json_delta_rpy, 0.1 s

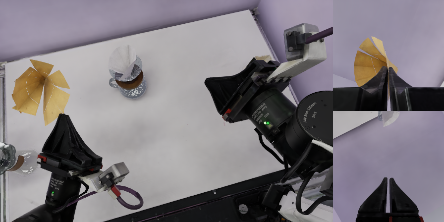R 285 -129 437, 94 22 -26, -7 87 49, 3. L 304 161 373, 85 -45 28, 13 -34 -93, 1. Camera 138 -3 781, 31 -8 -95, -25 -97 0

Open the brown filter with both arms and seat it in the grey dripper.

{"right": {"position": {"x": -3.3, "y": -10.4, "z": -1.9}, "rotation": {"roll": -2.4, "pitch": 0.5, "yaw": 1.0}, "grip": 0.03}, "left": {"position": {"x": -1.5, "y": 9.6, "z": 0.9}, "rotation": {"roll": -2.2, "pitch": 0.4, "yaw": 1.4}, "grip": 0.00}}
